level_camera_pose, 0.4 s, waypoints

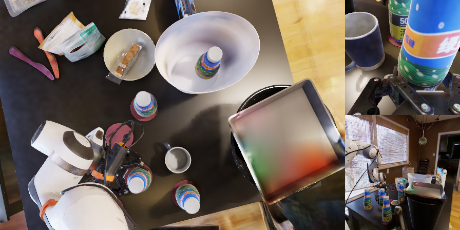R -63 1095 -116, 72 57 -40, -49 1 -87, 69. Camera 1153, 3 100 8, 100 -3 0
R484774221572557460451501413069

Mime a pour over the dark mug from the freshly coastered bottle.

R484772220572557460451500413029
